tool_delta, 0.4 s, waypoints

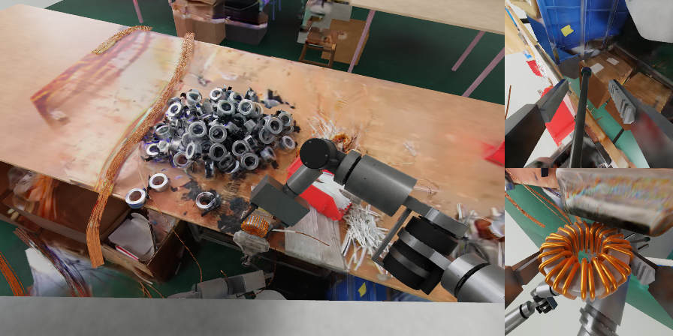R 33 657 287, -57 76 -31, 82 50 -28, 73. L 70 816 187, 73 61 32, -65 76 4, 45. Base. Camera 809, 3 80 60, 100 -4 0

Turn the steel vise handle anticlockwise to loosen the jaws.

R500500500500500500459 L491493504495496503499 B500500500
